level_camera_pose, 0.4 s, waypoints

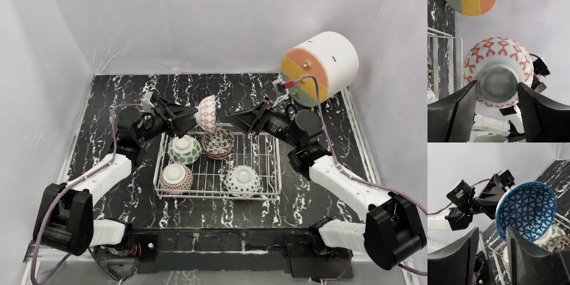R 41 632 475, -85 -17 50, 28 65 70, 35. L -74 690 519, 78 4 62, 1 -100 5, 49. Camera 960, -1 85 52, 100 2 0
R510658369415483550528565570035 L482672380578504562501400505049

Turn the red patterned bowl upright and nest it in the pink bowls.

R510658369415483550528565570036 L482670380578502562501400502036
